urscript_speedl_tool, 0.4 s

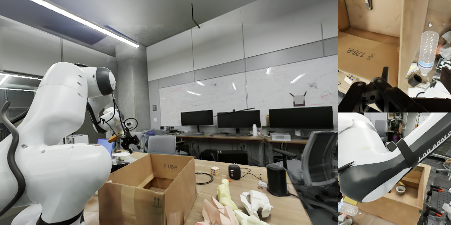R -253 232 992, 48 87 12, -84 42 33, 73. Camera 538, 0 -3 100, 100 6 0

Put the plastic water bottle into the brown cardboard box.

speedl(in_tool([-0.003, 0.092, 0.063, 0.11, -0.03, -0.05]), a=5)
rq_move(32)
